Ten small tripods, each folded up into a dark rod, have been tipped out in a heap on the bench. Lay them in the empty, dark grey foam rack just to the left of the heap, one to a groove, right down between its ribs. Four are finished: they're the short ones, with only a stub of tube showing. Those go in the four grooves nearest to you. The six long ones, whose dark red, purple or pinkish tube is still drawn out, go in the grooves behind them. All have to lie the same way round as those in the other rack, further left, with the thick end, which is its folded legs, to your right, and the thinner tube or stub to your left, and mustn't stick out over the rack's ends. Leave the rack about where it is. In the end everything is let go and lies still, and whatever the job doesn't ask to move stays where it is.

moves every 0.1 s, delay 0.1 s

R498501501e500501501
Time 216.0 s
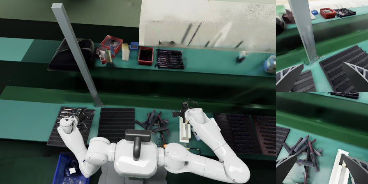C558 R584768375486583554597502523089e625709269 L409797389536557574590498457090e429787281

R494505502500498501500e502505505
R486510504500495503500e504511509
R478516505499492505500e505517515
R470520506498490506500e505520521
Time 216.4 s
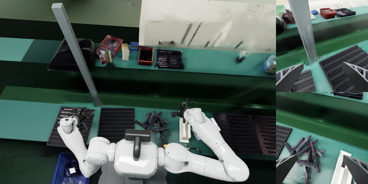C558 R581771376481582554596504528089e626712272 L409797389536557574590498457090e429787281

R462525505498487505500e505522528
R455528503498484504500e503524533
R449531500497481504500e501523539
R445533496496479502500e498520544
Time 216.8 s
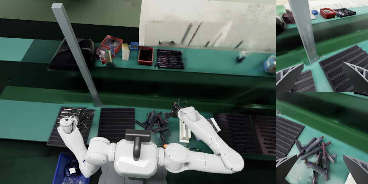C558 R565781378466582546588510546089e627720283 L409797389536557574590498457090e429787281

R444536491496477499500e495517548
R445537485496474497500e491512551
R451539480496472494500e487505552
R461540477497472490500e483499552
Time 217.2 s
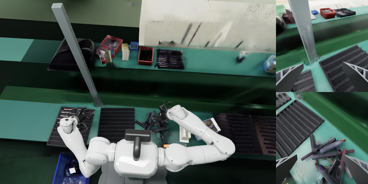C558 R544795375455585528568511573089e626726302 L409797389536557574590498457090e429787281

R473542475497472486500e479494551
R486541475497472484500e476488548
R501539477498473481500e474483544
R515536482499474480500e473479538
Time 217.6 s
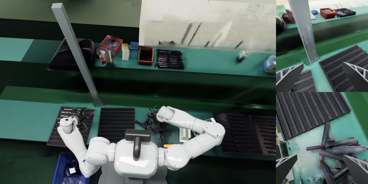C558 R534812366466594508535505593089e618723321 L409797389536557574590498457090e429787281

R527531488500476479500e473477533
R535525495501480478500e473477528
R538518500501483479500e475478523
R539512503500485481500e477480518
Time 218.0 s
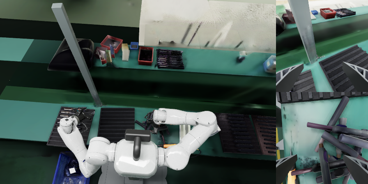C558 R547824361497600501502500600089e607714335 L409797389536557574590498457090e429787281

R536507506501488484500e482482513
R527503506501492488500e486486509
R516501504500496493500e492492505
R507500503500498497500e497496502
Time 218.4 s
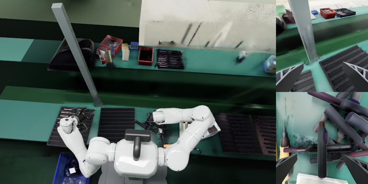C558 R558826363513599501490500599089e602709340 L409797389536557574590498457090e429787281

R503500501
hold
hold
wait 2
R503505501500500500460
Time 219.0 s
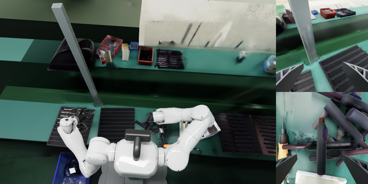C558 R559826363515599501489500599089e601708340 L409797389536557574590498457090e429787281

R505510502501501500460
R507514502501501500470
R508514501500501500489e495501504
R508512501e493498505
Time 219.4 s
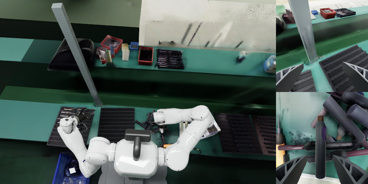C558 R560830364514599502489500599048e601710341 L409797389536557574590498457090e429787281

R506512502
R504514501
R503516499
R503515500
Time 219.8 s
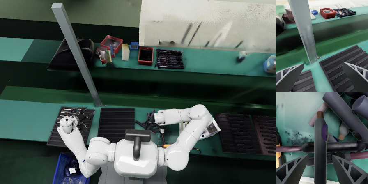C558 R562835364514599502490500599046e599711342 L409797389536557574590498457090e429787281

R502510500e491501506
R501508500e490499506
R502507501
R502506500500500499460
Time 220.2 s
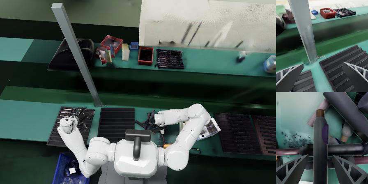C558 R563839364514599502490499599046e597712344 L409797389536557574590498457090e429787281

R501503499500500500460
R500501500500500500468
R500500500500500500474
R500500500500500500474
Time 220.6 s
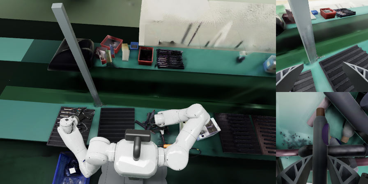C558 R563840364515599502489500599026e597712344 L409797389536557574590498457090e429787281

R500500500500500500474
R500491500
R500482500
R486469495500502508490
R472461489499503515490
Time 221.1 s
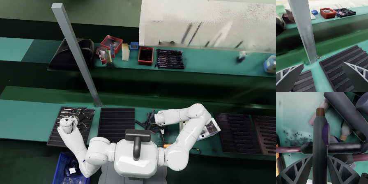C558 R562833363511599501490500600026e599709342 L409797389536557574590498457090e429787281

R478473493499502511490e513482485
R492490500500501504490e502491496
hold
hold
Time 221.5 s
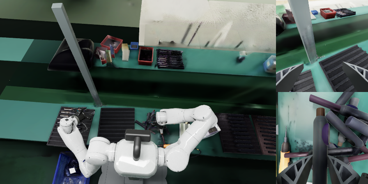C558 R556827361501600500492500600026e602704338 L409797389536557574590498457090e429787281

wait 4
R496500500e498500502
R485502500500499502490e491500507
R469505499500498504490e481501515
R454508496500497506490e471503521
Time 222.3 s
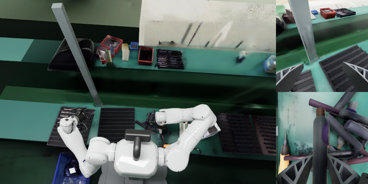C558 R550828362498600501492499600026e598704341 L409797389536557574590498457090e429787281

R441510491500497508490e462505525
R432512486500498509490e454508526
R426513479500498509490e447511525
R423513471499499509490e443514521
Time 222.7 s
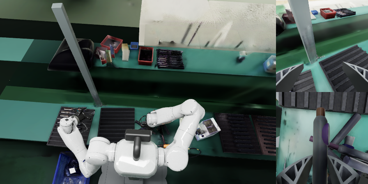C558 R528832359488599502491497600026e584706350 L409797389536557574590498457090e429787281

R424512464498500508490e441516517
R428511460498501507490e442518511
R435510457498501506490e445518506
R445508456497502505490e451516501
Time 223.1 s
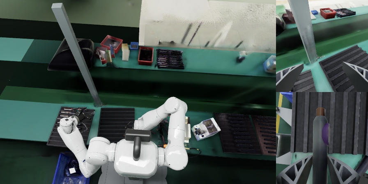C558 R498836347477597501495498600026e562712357 L409797389536557574590498457090e429787281

R457505460498502504490e459514498
R469503469499501502490e470511497
R481501479e482507498
R491500491e493503499
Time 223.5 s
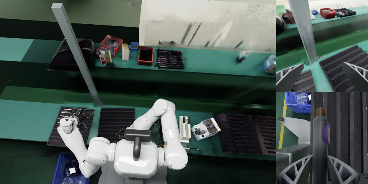C558 R483838334473596500498499600026e547717357 L409797389536557574590498457090e429787281

R497500497
R498500499
R499500498
R499500498
R499499498
hold
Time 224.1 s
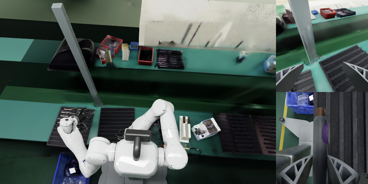C558 R481838332473596500498499600026e546718357 L409797389536557574590498457090e429787281

hold
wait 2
R500506501499501500490
R500512502
R501516502
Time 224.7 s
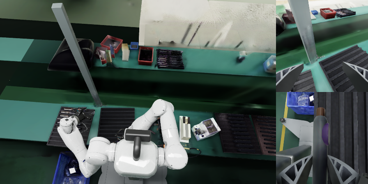C558 R481840332472596499498500600026e546719357 L409797389536557574590498457090e429787281

R501512501
R501512500
R501514501e503514500
R502515500e504516500
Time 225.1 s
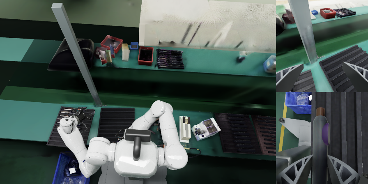C558 R480845333472596499498500600026e545723357 L409797389536557574590498457090e429787281

R502511500
R502508500
R502505501500500500514
R501503500500500501508
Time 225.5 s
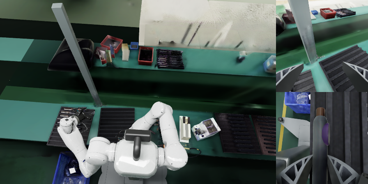C558 R481848333472596499498500600026e545727357 L409797389536557574590498457090e429787281

R501501500500500500507
R502501500
hold
hold
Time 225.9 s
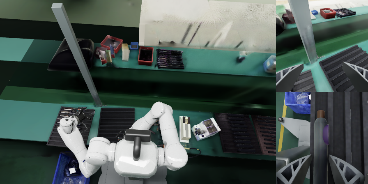C558 R481849333472596499498500600034e546727357 L409797389536557574590498457090e429787281

R501488501
R501475501
R513462506500508499507
R527457511500516497507
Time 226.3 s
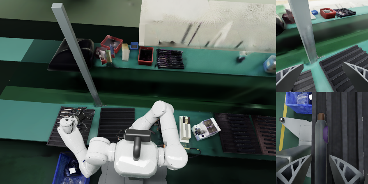C558 R483840333474596500503501600037e549722357 L409797389536557574590498457090e429787281

R519473508500510498500
R504491502
hold
hold
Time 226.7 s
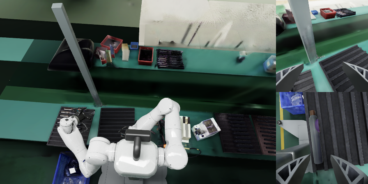C558 R488834335475597503512500599041e556715357 L409797389536557574590498457090e429787281

hold
R505500505500502499500e503498500
R518502519501506498500e513495500
R539504539503511497500e528490499
R559505554504516496500e542485496
R576504560504520495500e552482492
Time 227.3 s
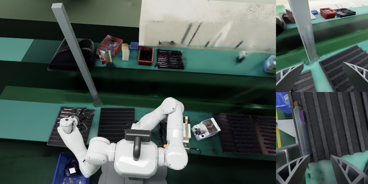C558 R502835348480598508525497597041e566712356 L409797389536557574590498457090e429787281

R588501558504523496500e559481485
R596498551503526497500e564481478
R600497538502528499500e566483470
R595497524501527501500e563487463
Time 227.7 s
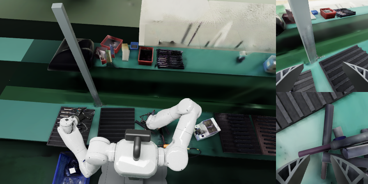C558 R534835365487598517552492585041e586706349 L409797389536557574590498457090e429787281

R587498509500526503500e558492459
R573500498500524505500e551497457
R558502489500522505500e543501459
R542504486499518505500e533504464
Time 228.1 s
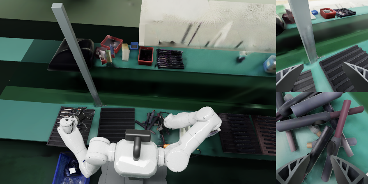C558 R566834367489597522578495562041e607703333 L409797389536557574590498457090e429787281

R527504487499513505500e524505472
R516502492500508504500e514503482
R507501497500503502500e506501492
hold
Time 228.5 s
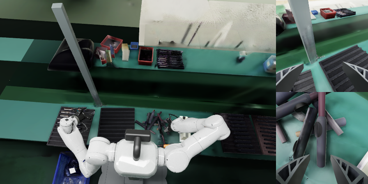C558 R576835363487596523587500549041e615705323 L409797389536557574590498457090e429787281

hold
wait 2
R499506501500500500505
R498511503500500499505
R498514504
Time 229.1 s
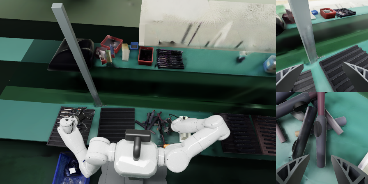C558 R576838363487597523587500549045e615706324 L409797389536557574590498457090e429787281

R498514505
R499512504
R498511504
R497513505
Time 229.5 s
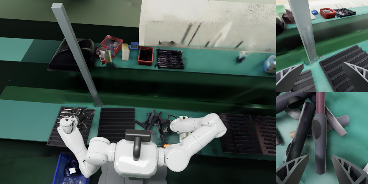C558 R576842364487597523587500549045e613710327 L409797389536557574590498457090e429787281

R497514504
R497514504
R498509503
R499507503
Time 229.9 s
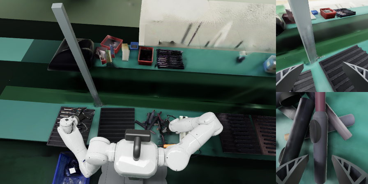C558 R575847366488597523587500549045e611713331 L409797389536557574590498457090e429787281

R498507503
R498505501500499500460
R498502501500499500460
R499500501500500500468
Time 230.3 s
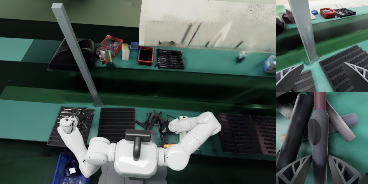C558 R575849366488597523587500549029e610715332 L409797389536557574590498457090e429787281

R499500501500500501475
R499500501500500501475
R499500500501500500475
R500491500
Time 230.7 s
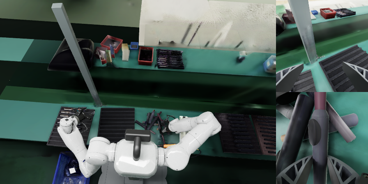C558 R575849366487597523587500549026e610714332 L409797389536557574590498457090e429787281

R500482500
R487469508501493497490
R473460513501485494490
R464455518502481493490
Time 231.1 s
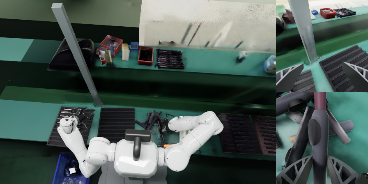C558 R570839368489597521582496558026e609708332 L409797389536557574590498457090e429787281

R464455519502482493490
R478473511501489496490
R491490505501496499490
hold
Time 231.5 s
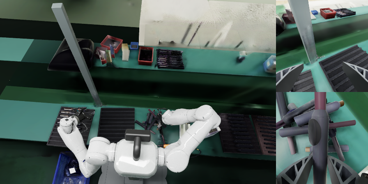C558 R561828373492597521571491570026e603699335 L409797389536557574590498457090e429787281

hold
hold
R500500504501499499490e498500502
R499501513501496497490e492501507
R496503525502491495490e484503514
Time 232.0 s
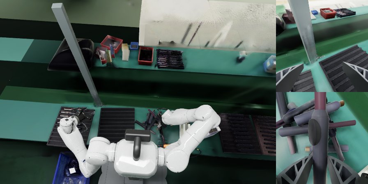C558 R562828374493597521570490571026e602699337 L409797389536557574590498457090e429787281

R490505538504486494490e475506521
R483506546504483492490e467509525
R472506552504480490490e459514528
R458506555505479491490e452518528
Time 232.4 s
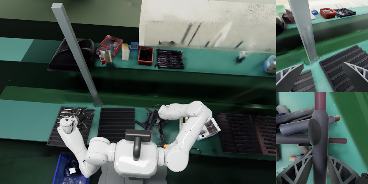C558 R557830392500597524548479585026e589703346 L409797389536557574590498457090e429787281

R444506553505479492490e447523526
R432506547505479492490e444527522
R420505539504480494490e441530516
R412504528504483496490e441532510
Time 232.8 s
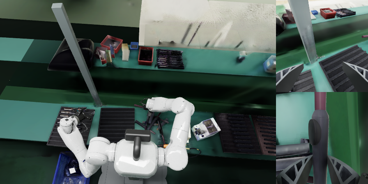C558 R533833412504595530518470594026e568713355 L409797389536557574590498457090e429787281

R410503518504486497490e442532504
R412502507502489499490e445531498
R419500500501492500490e451527494
R430498495501494501490e458523491
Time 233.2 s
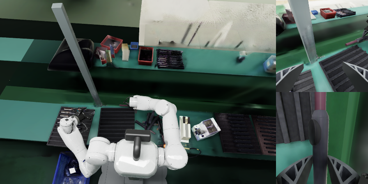C558 R500834417502594534501466594026e547724357 L409797389536557574590498457090e429787281

R442498490501496502490e466518490
R458498491e475513491
R474499494e484509494
R489499498e493504497
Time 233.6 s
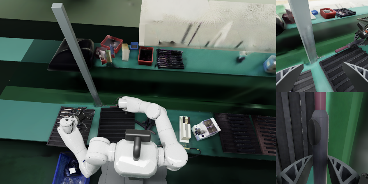C558 R483833415500594534498466594026e537730355 L409797389536557574590498457090e429787281

R497500499
hold
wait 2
R499506500
R499512500
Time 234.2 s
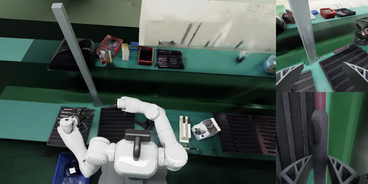C558 R481833415500594535499465594026e535731354 L409797389536557574590498457090e429787281

R500515501499499500490
R501515501
R501515502
R500513500
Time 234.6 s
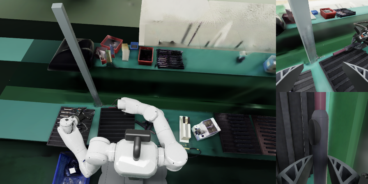C558 R481840415499594534498466594026e533736352 L409797389536557574590498457090e429787281

R500513500
R501514501
R501515500
R501511500
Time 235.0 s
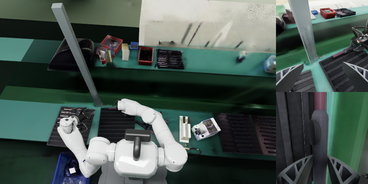C558 R481844415499594534498466594026e531740350 L409797389536557574590498457090e429787281

R500508500
R500504501500499500514
R500501501500499500509
R501500501500500500507
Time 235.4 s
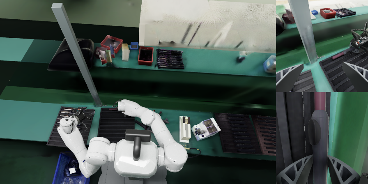C558 R481847415499594533498467594031e529743349 L409797389536557574590498457090e429787281

hold
hold
hold
R501487500
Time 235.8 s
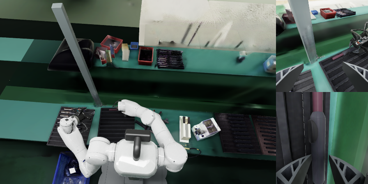C558 R481847415499594533498467594034e531740350 L409797389536557574590498457090e429787281

R501474500
R514461498498492501500
R527458493494485501500e550452523
R524473497497470493500e528462512
